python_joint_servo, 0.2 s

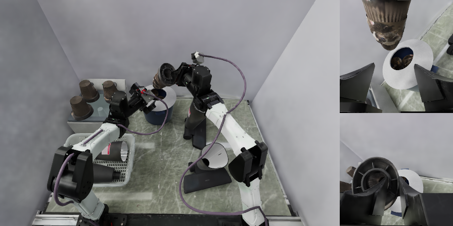R joints 30 128 131 -5 3 23, 574 32 379, 89 46 -2, 42 -82 -39, 24. L joints -10 98 69 27 25 34, 518 160 282, 82 -58 -3, -50 -67 -55, 87. Camera -60 33 867, 63 2 -78, 6 -100 2
right.servo_j([0.523, 2.228, 2.290, -0.082, 0.046, 0.403])
right.gripper.move(0.024)
left.servo_j([-0.171, 1.716, 1.197, 0.477, 0.439, 0.601])
left.gripper.move(0.087)

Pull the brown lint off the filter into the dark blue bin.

right.gripper.move(0.000)
left.servo_j([-0.176, 1.734, 1.218, 0.580, 0.473, 0.622])
